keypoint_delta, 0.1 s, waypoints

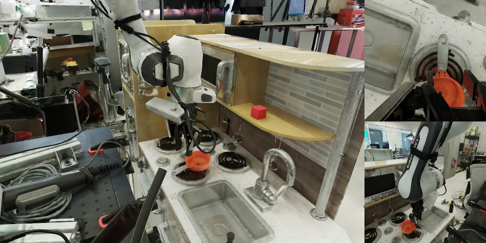R 5 424 694, -3 100 -3, -71 0 71, 45. Camera 534, 0 42 91, 100 0 0

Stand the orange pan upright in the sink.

R499536499498500503504500497
